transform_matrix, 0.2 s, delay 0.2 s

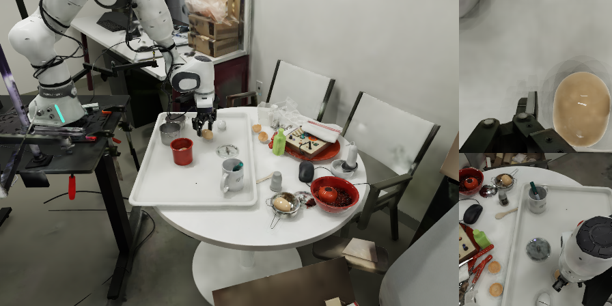R 559 58 36, -2 1 -100, 65 76 -1, 65. Camera 644 -1200 828, 2 81 -59, 100 -2 0
matrix: -0.757 0.653 -0.025 0.559 0.653 0.757 0.011 0.058 0.025 -0.008 -1.000 0.036; gripper: 0.065

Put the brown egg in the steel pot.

matrix: -0.762 0.648 -0.006 0.566 0.648 0.762 -0.007 0.057 0.000 -0.009 -1.000 0.027; gripper: 0.064
